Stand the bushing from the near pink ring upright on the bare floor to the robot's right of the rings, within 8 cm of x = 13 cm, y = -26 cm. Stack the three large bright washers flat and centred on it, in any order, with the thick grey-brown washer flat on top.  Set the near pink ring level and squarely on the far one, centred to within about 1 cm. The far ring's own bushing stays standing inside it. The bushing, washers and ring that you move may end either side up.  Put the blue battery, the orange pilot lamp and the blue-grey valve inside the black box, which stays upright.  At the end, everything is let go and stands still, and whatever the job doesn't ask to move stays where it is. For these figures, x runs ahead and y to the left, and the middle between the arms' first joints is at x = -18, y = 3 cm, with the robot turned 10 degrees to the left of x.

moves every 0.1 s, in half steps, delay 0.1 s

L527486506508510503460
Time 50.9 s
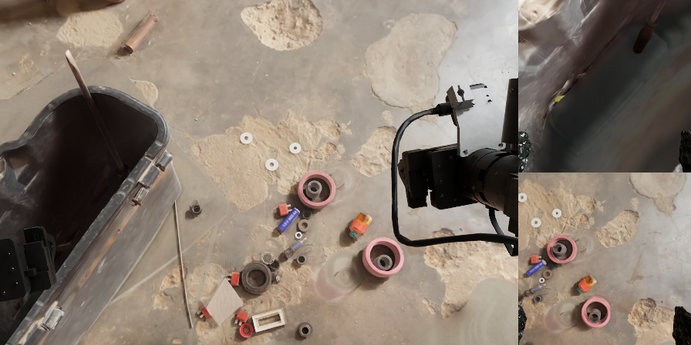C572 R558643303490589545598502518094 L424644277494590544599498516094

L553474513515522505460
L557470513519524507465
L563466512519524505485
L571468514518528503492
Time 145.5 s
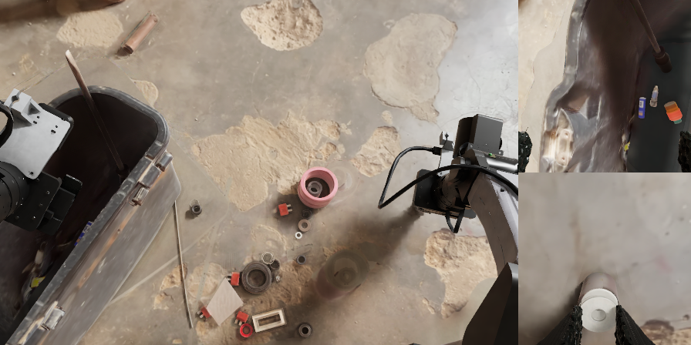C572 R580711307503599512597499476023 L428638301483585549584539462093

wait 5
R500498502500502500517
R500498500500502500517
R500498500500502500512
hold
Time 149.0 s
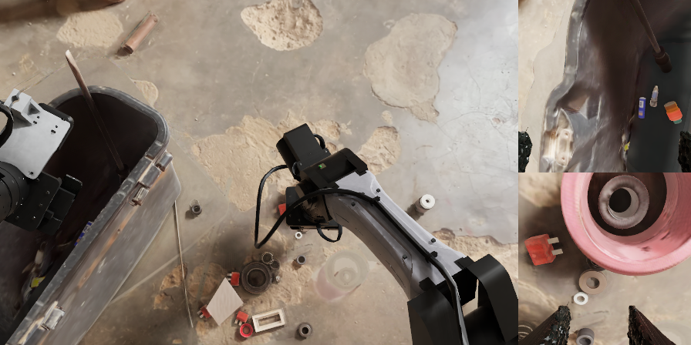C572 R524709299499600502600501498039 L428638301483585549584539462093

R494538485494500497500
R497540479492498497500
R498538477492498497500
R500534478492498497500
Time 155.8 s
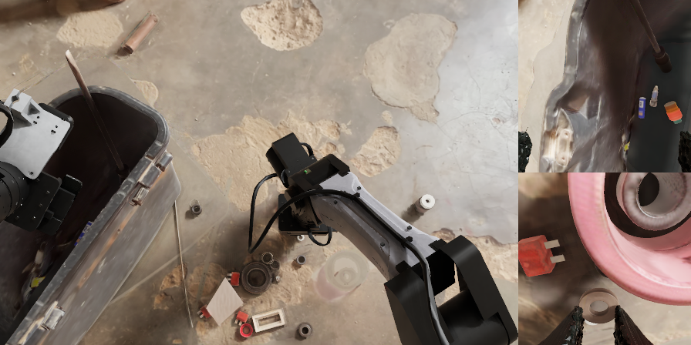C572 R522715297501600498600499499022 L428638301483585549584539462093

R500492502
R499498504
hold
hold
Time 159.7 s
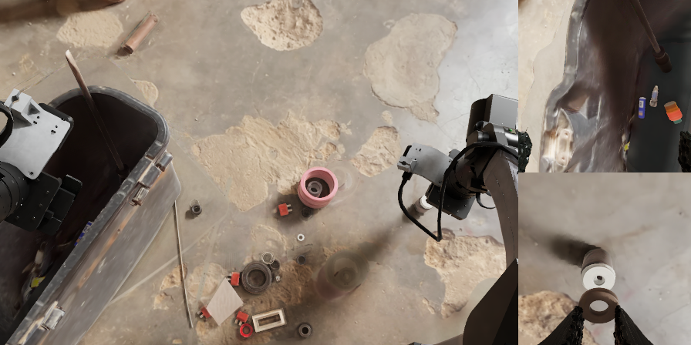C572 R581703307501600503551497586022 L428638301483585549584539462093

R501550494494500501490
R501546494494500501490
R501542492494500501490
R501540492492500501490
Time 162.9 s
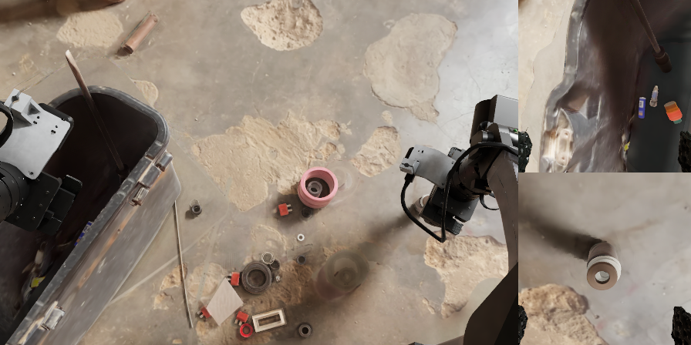C572 R581700305501600502551498586093 L428638301483585549584539462093

R489448468
R493468479
R496474487
R497474491
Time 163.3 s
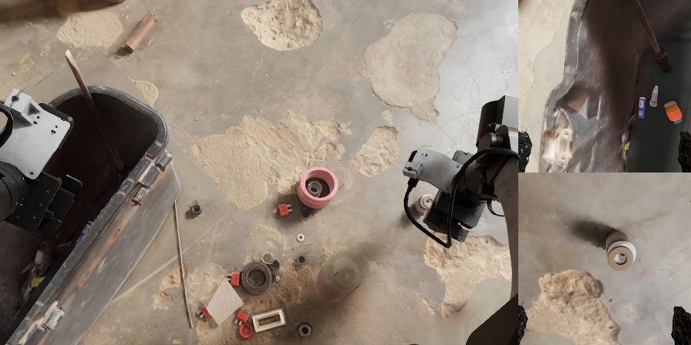C572 R580695301500600500551500586093 L428638301483585549584539462093

R497474493
R497476493
R499480496
R498488498
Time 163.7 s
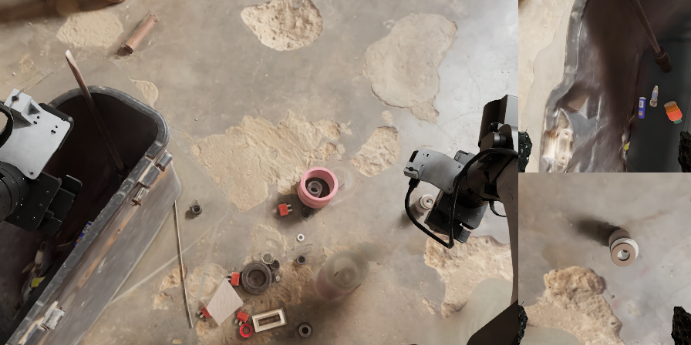C572 R580693301500600501551499586093 L428638301483585549584539462093

hold
hold
hold
hold
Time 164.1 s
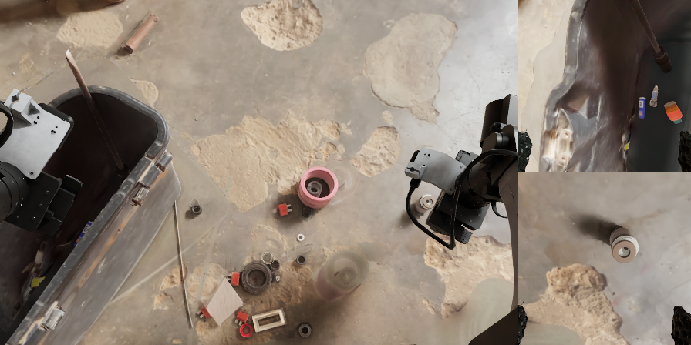C572 R580691300500600501551499586093 L428638301483585549584539462093

hold
hold
hold
hold
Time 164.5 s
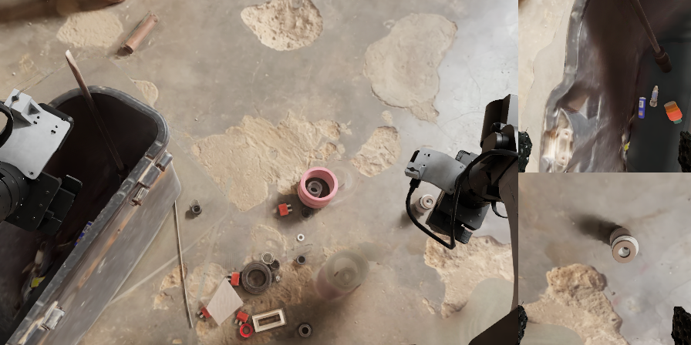C572 R580691300500600501551499586093 L428638301483585549584539462093

hold
hold
hold
hold
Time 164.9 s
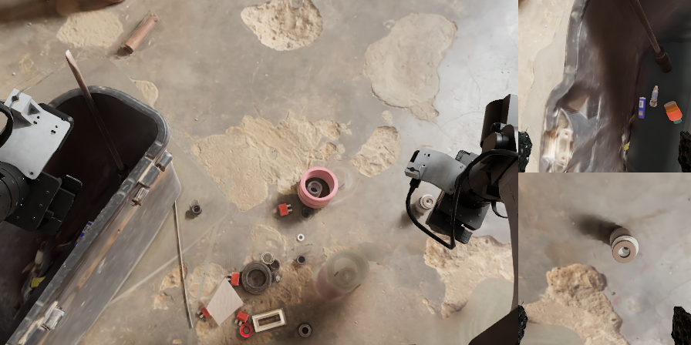C572 R580691300500600501551499586093 L428638301483585549584539462093

hold
hold
hold
hold
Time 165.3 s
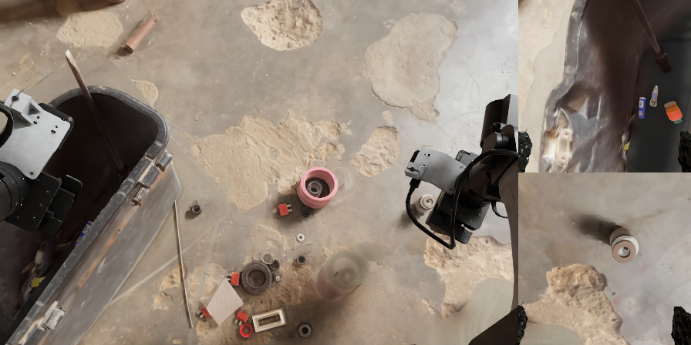C572 R580691300500600501551499586093 L428638301483585549584539462093

done
